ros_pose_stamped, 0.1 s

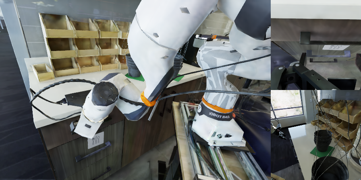R 542 83 -54, 43 -42 -80, -69 -72 0, 88. Camera 282 511 396, 11 -88 -47, -98 -17 9
pose: {position: {x: 0.5420, y: 0.0829, z: -0.0539}, orientation: {x: 0.880, y: -0.355, z: 0.293, w: 0.118}}
gripper: {position: 0.0876}

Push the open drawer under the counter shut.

pose: {position: {x: 0.5418, y: 0.0845, z: -0.0573}, orientation: {x: 0.880, y: -0.354, z: 0.293, w: 0.118}}
